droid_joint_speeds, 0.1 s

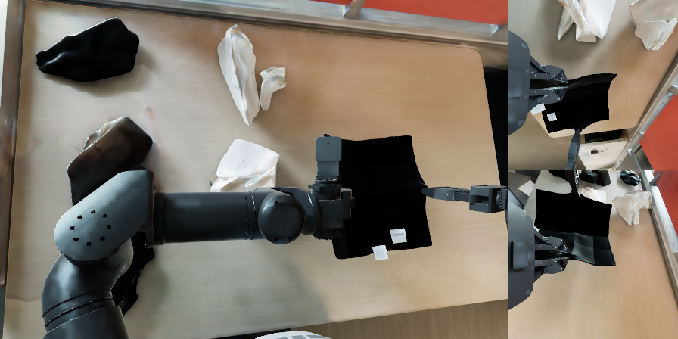R joints 84 -88 -84 -97 -104 71 4, 356 -449 207, 21 31 -93, 7 -95 -30, 9. L joints 107 159 89 -110 147 -1 56, 354 -188 207, 17 -55 -82, -12 -84 54, 9. Camera 306 194 919, 15 -24 -96, -4 -97 24

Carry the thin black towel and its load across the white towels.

[0.06, 0.04, 0.06, -0.02, 0.22, -0.12, 0.19, 1.00, 0.04, 0.15, -0.08, 0.10, -0.07, -0.08, 0.02, 1.00]
